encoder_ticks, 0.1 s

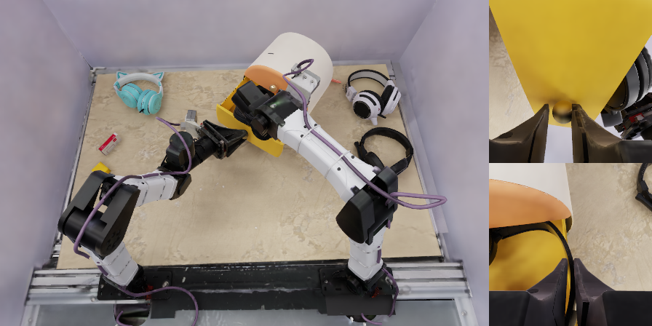R joints 39 114 111 -72 59 70, 404 -145 212, 63 -58 -52, -66 -75 4, 7. L joints -27 105 45 52 19 -89, 389 4 149, 68 -72 -16, 14 -9 99, 22. Camera -26 -8 898, 40 1 -92, -2 -100 -1
2488,3343,3309,1233,2714,2849,7,1737,3245,2556,2638,2261,1040,22

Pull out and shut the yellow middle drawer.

2472,3371,3368,1225,2667,2837,0,1737,3242,2558,2650,2266,1052,0
